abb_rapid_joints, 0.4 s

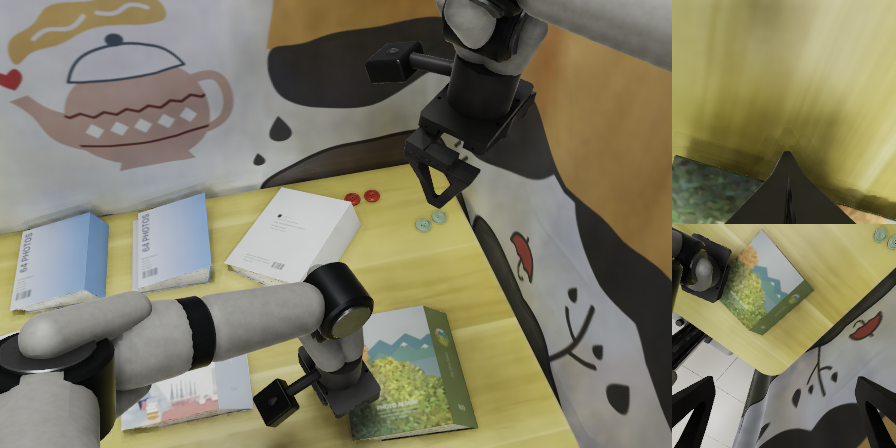R joints -117 36 -88 -82 69 82 -51, 404 -142 365, 0 3 -100, 67 -74 -3, 89. L joints -65 15 -87 -92 -113 -67 -3, 335 -3 18, 0 0 -100, 95 31 0, 0. Camera 31 66 791, 61 -13 -78, -21 -98 0
T_ROB_R: MoveAbsJ [-116.9,35.9,-87.6,-82.2,69.1,81.6,-50.9], vmax, fine, tool0;
T_ROB_R: g_MoveTo 89.0;
T_ROB_L: MoveAbsJ [-64.7,14.7,-87.3,-91.6,-113.3,-67.0,-3.2], vmax, fine, tool0;
T_ROB_L: g_MoveTo 0.0;

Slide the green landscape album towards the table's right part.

T_ROB_L: MoveAbsJ [-66.5,17.2,-88.2,-96.7,-112.2,-66.4,-6.9], vmax, fine, tool0;
T_ROB_L: g_MoveTo 15.0;
